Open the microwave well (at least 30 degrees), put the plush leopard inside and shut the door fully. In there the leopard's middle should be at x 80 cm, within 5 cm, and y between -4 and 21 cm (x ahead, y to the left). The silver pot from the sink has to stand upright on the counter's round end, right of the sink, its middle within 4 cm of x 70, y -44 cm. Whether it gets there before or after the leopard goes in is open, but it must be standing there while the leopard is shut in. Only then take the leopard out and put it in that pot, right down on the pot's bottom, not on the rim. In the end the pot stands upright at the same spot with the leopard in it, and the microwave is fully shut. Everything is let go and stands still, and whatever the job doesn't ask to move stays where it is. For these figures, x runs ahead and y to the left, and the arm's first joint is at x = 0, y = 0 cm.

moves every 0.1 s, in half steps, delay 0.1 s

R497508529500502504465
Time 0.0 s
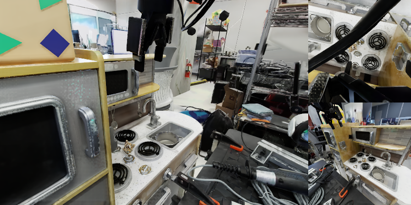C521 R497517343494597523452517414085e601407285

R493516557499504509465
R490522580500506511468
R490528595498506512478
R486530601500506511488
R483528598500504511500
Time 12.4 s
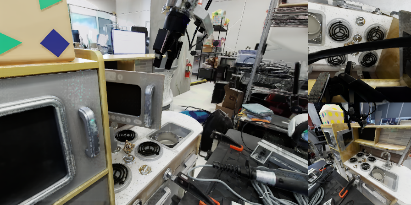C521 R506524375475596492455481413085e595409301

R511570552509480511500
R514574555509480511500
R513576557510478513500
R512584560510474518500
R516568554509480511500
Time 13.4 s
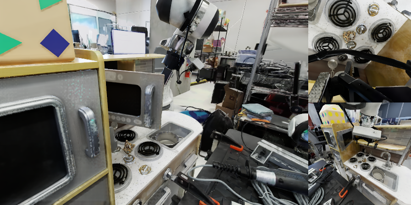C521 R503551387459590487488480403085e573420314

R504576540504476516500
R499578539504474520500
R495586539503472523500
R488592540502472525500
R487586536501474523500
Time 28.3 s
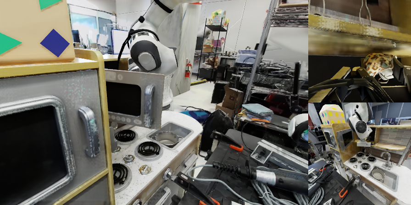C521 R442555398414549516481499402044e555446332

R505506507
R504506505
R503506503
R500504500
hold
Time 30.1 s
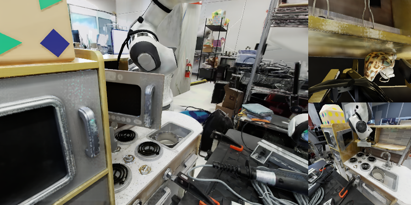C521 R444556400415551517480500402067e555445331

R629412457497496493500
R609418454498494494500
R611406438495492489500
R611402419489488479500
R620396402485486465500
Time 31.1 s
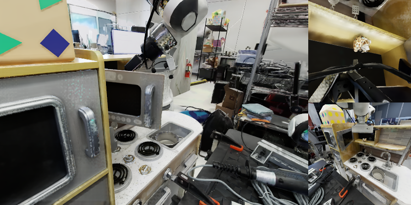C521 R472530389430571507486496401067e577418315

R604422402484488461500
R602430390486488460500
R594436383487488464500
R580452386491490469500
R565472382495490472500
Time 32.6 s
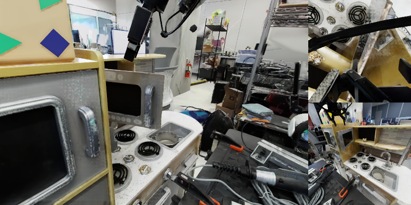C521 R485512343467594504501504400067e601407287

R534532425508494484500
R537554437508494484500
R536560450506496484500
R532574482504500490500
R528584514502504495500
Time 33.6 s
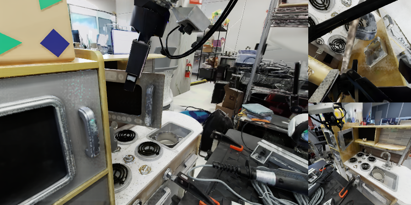C521 R487526337473596509498509400067e596407289

R516508576501514502500
R509508579499514503500
R506508591500518504500
R507510573499516503500
R499512576497516503500
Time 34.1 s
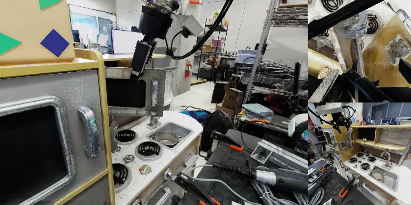C521 R488526353470595513487509401067e594408293

R491512577497518503500
R487510588496522506500
R489510572497518503500
R483512574497518503500
R477512575497518503500
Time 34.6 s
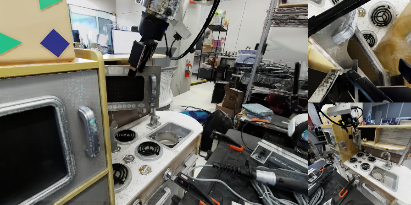C521 R485526367467593516474507404067e590410300

R470512584496520506500
R477512568497516503500
R471512571497516503500
R463512572497516503500
R458512576498518505500
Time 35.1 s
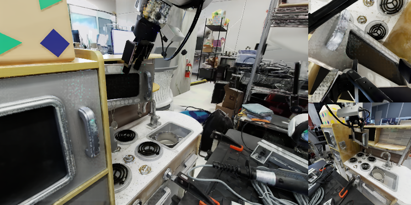C521 R480526379465592518463504407067e585412306

R463512563497514503500
R464514554499512503500
R467514544498510501500
R468512537498508501500
R472512531498508501500
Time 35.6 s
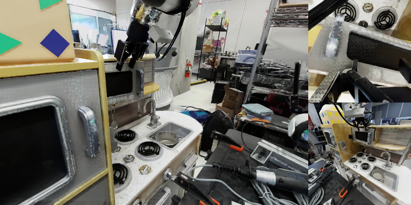C521 R472525392462590521453501412067e579417314

R479512526497506499500
R485512521
R490512517498504496500
R494514516
R495514513498502496500
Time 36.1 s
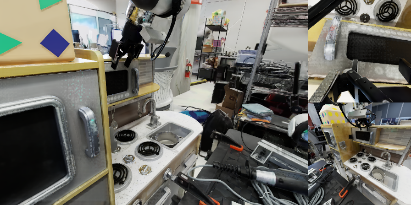C521 R467525396461589523449500414067e575420316

R493512514
R494510516498500496500
R494510516
R494510516
R494510516
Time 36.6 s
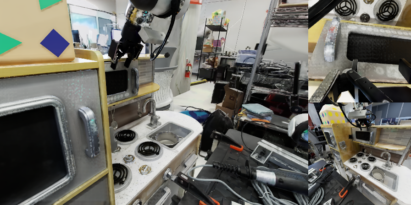C521 R467525397461589523448499415067e575420317

R494510516
R494510516
R494510516
R494510516
R494510516
R516512496500498496469
R540514477500498496469
R563514459500498496472
R561514455500498496482
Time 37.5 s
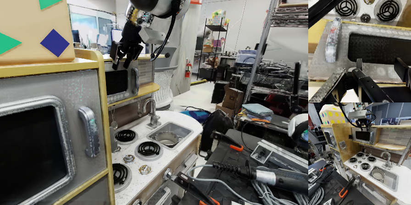C521 R468526397461589523447499415050e575420317

R580528462500498496492
R591540475
R593546485
R593558500498496494500
R587564511498496494500
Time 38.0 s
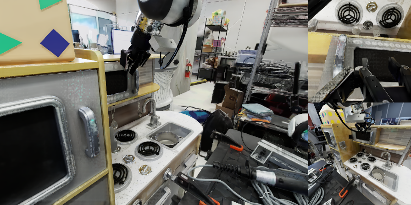C521 R477532395462589524446500416037e577418316

R582570520498496494500
R562560513498496496500
R556566515498494496500
R554570516498494496500
R559576523498494496500
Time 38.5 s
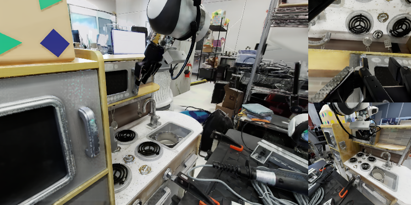C521 R488541401463590524444500417037e578420320

R552564515e515520546
R553568517e516522550
R554568521499494498500
R560574525498494496500
R548562517498494496500
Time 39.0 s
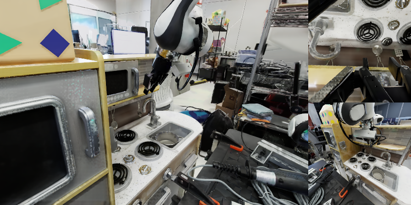C521 R497553408464590525443500418037e579425329

R547564519498494496500
R544564523499494498500
R547570530499494498500
R541560524497494499500
R539564527497494499500
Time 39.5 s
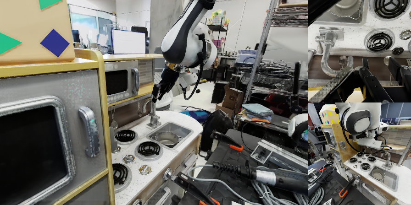C521 R506564414465590525442500418037e581430337

R540566529497494499500
R544572533499494498500
R535560527499492498500
R536562528500492500500
R537564530500492500500
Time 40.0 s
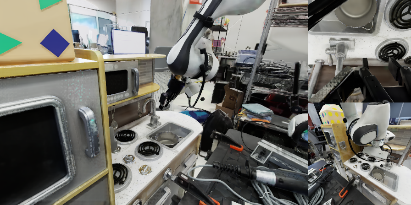C521 R514575421467591525441500419037e584438345

R543570534500494500500
R535560527498494501500
R536562528498494501500
R537564530498492501500
R543570534500492500500
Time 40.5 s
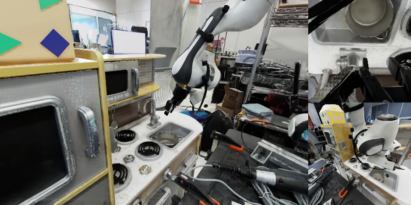C521 R522586427467591525440500420037e588446353

R533558527500494500500
R529566527500494500500
R524572527500494500500
R522578528500492500500
R518568523500492500500
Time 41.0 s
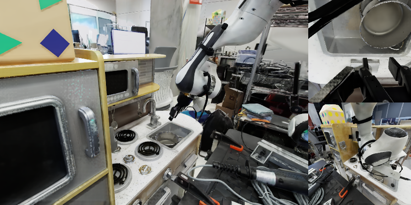C521 R529595433467591525440500420037e591455358

R513566521500492500500
R507558517500492500500
R502552514500492500500
R502548510500492500500
R503542507499492498500
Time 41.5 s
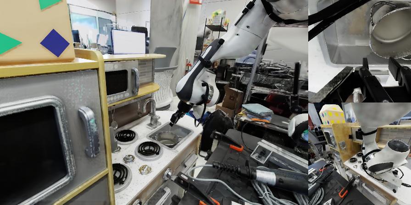C521 R531607438467591525440500420037e592466363

R504536505499492498500
R503530503499492498500
R505528502499492498500
R504526500499492498500
R506528500499492498500
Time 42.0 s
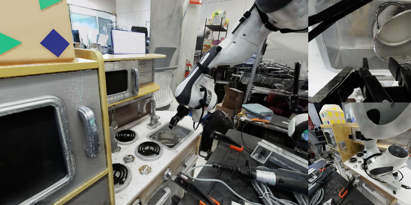C521 R531612440466591525440500420037e592471364

R506524498498492496500
R507518495498492496500
R506512493498492496500
R505508491498492496500
R504508490498492496500
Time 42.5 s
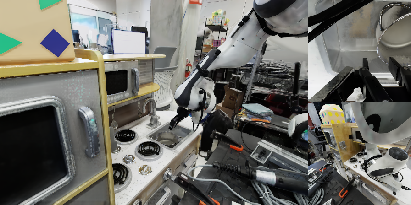C521 R531614441466591525439500421037e592474365

R504508490498492496500
R504508490498492496500
R504506490497494499500
R502502490
R501500493
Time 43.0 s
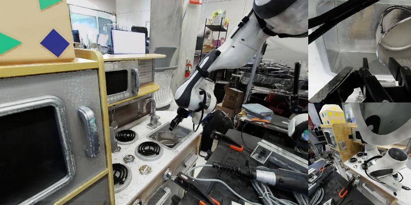C521 R531615440467591525442501419037e592474365

R503498497
R501496497
R502496499
R500496500
R499496498
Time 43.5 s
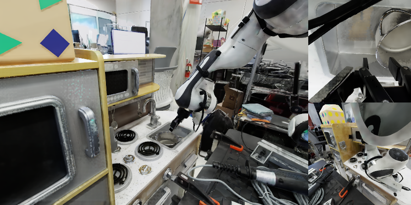C521 R532616440467591524442500418037e592474365

R497494497
R497496497
R497496497
hold
hold
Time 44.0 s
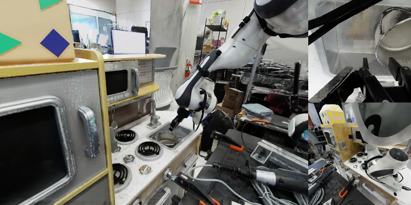C521 R531615440466591523442500418037e593474365

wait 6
R502518499
R502532499
R502544499
R501550502
R499550509
R496546517
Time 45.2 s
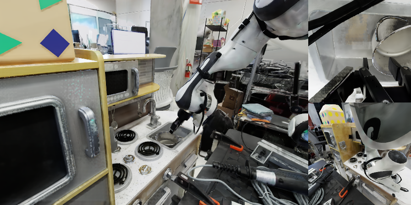C521 R532619437466592521443498418037e593476365

R496540521
R495538524
R495538524506502500500
R495538524506502500500
R496534521506502500500
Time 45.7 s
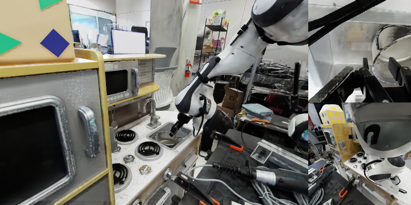C521 R532623437466592521443498418037e593480366

R494528522506502500500
R494522522506502500500
R494518522506502500500
R493518520506502500500
R494518518
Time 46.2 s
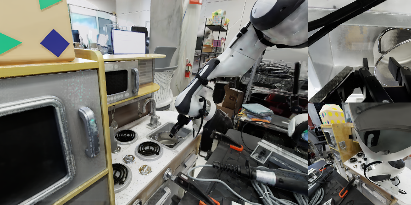C521 R532625437466592521443498418037e593482366

R495518515
R497514514
R500508511
R500502506
R502498504
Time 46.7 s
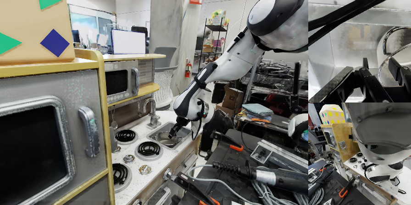C521 R531627439467591523442500418037e591485366

R502494499
R502494499
R501496497
R503496497
R502496495
R502496495
R502496495
R502496495
R502496495
R502496495
R502496495
R502496495
R502496495
R501498497
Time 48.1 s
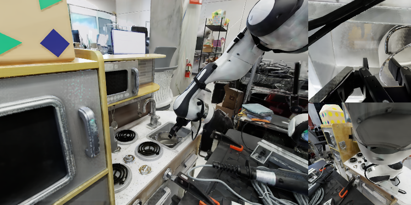C521 R531627440467591524442500418037e591485366

hold
hold
hold
hold
R500500500500500500464
R500500500500500500464
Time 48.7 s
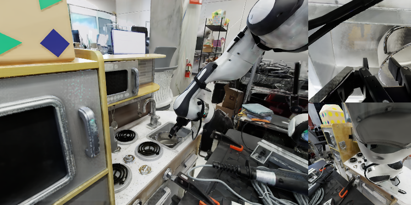C521 R532627439467591524442500419035e591485366

R500500500500500500467
R500500500500500500476
R500500500500500500486
R500500500500500500493
R500500500500500500493
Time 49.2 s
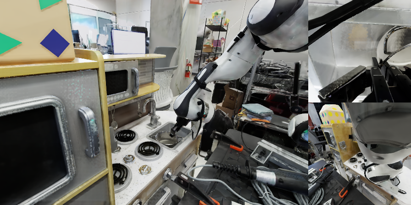C521 R532627439467591524442500419007e591485366

R500500500500500500493
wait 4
R500452500
R500402500
R500356500
R500328496
R503368486
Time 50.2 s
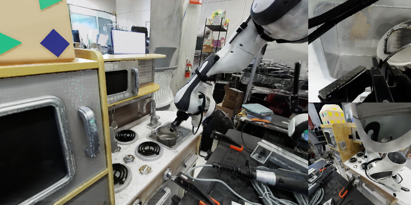C521 R531616442467591526442502419007e592477365

R503418477493498499493
R504466474491498499493
R500494478492500501493
R496504486494500502493
R492502492
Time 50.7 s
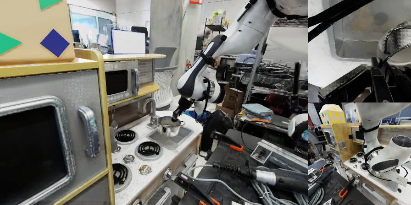C521 R533602440468591525442502418007e593463362

R491498499
R490496502
R493496505
R496498506
R499498507
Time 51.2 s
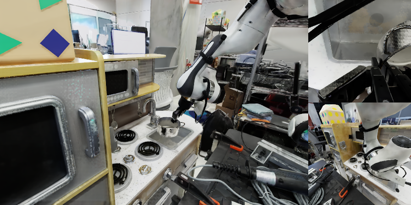C521 R532603438467591523441499419007e593462362

R499498507
R499500507
R500500504
hold
hold
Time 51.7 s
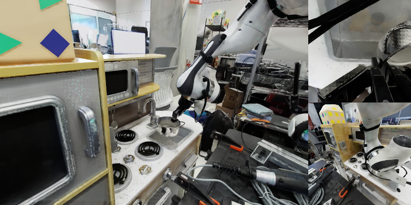C521 R532602439466591523442500418007e594462362

hold
R517502525500510500494
R536502550500518500494
R548502569500524500494
R557504580499528498494
R559508584500530500494
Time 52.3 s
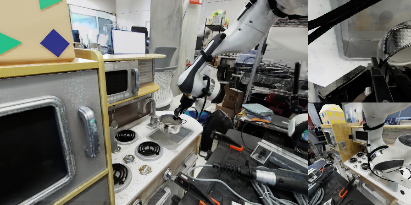C521 R536601445468591526437500422007e594463362

R554512583500532500494
R553514584500532500494
R551516585500532500494
R549516586500532500494
R547516587500532500494
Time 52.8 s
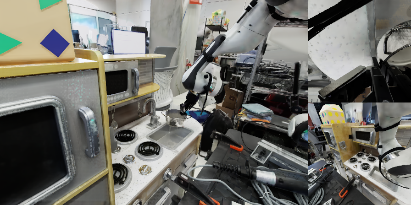C521 R548600460473591530425499434007e595466363

R548516588499534498494
R547516587501532497494
R546518589501532497494
R543520588502532499494
R541522583502530499494
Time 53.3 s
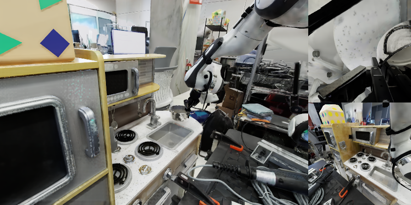C521 R559599474478592534415499448007e594472365

R529524564504522498494
R515536550504516498494
R504546540502512499494
R499550533502510499494
R498548531501508497494
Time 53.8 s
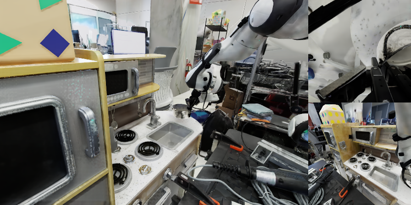C521 R564602483481592535410498456007e593481366

R499544529503506497494
R499538524503506497494
R498534522503506497494
R500532520503506497494
R501532519503506497494
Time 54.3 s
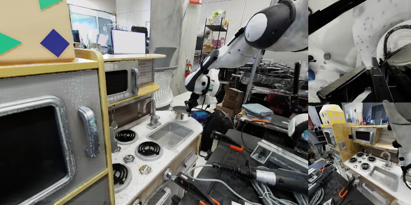C521 R564607487481592536410498457007e592489366

R501528517503506497494
R501524513501506497494
R499520509501506497494
R500518506501506497494
R500516504502504495494
